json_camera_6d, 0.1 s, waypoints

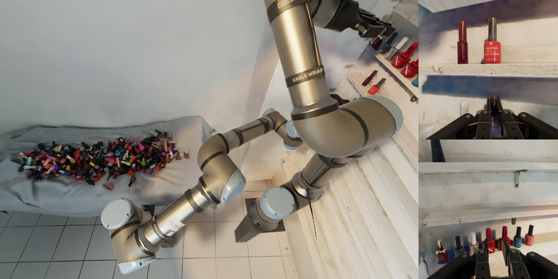R 499 -311 513, 97 26 3, -20 81 -55, 24. L 629 -142 760, 94 -32 10, 32 78 -53, 11. Camera 1145, 0 -57 -82
{"right": {"position": [0.499, -0.311, 0.513], "rotation": [0.171, -0.528, -0.832, -0.195, 0.809, -0.554], "gripper": 0.024}, "left": {"position": [0.629, -0.142, 0.760], "rotation": [-0.095, -0.534, -0.840, 0.318, 0.783, -0.534], "gripper": 0.011}}

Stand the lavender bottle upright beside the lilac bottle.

{"right": {"position": [0.499, -0.311, 0.513], "rotation": [0.167, -0.530, -0.831, -0.194, 0.809, -0.555], "gripper": 0.024}, "left": {"position": [0.628, -0.139, 0.767], "rotation": [-0.094, -0.536, -0.839, 0.320, 0.782, -0.535], "gripper": 0.000}}
